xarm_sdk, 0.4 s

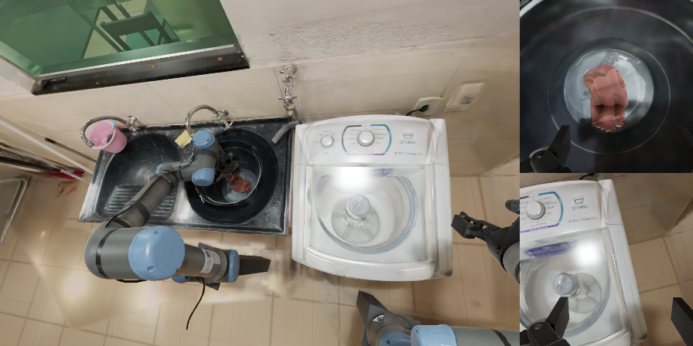R 369 -434 437, 50 2 -87, 0 -100 -2, 87. L 422 399 69, -11 5 -99, -90 42 12, 87. Camera 192 -156 1120, 23 35 -91, 30 -91 -28
right.set_servo_cartesian([369.2, -433.6, 437.4, -178.4, -30.0, -0.8])
right.set_gripper_position(844)
left.set_servo_cartesian([422.1, 399.2, 69.3, 173.0, -0.1, -115.1])
left.set_gripper_position(845)

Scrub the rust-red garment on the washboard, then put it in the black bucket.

right.set_servo_cartesian([369.2, -433.6, 437.5, -178.4, -30.1, -0.8])
right.set_gripper_position(850)
left.set_servo_cartesian([349.7, 349.5, 222.1, 173.2, 4.4, -115.1])
